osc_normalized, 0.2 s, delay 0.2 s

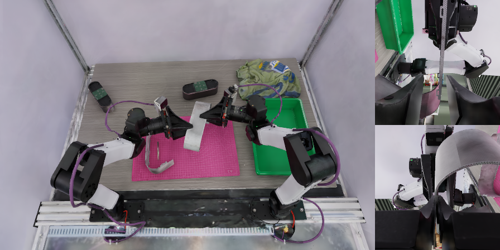R 300 -33 217, 26 97 -1, -3 -1 -100, 2. L 254 22 210, 24 -97 -4, 4 -3 100, 33. Camera -164 7 962, 49 2 -87, 0 -100 -3

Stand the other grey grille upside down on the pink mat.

[0.000, 0.000, 0.000, 0.000, 0.000, 0.000, 1.00, 0.006, -0.015, 0.004, 0.003, -0.005, -0.001, 0.24]
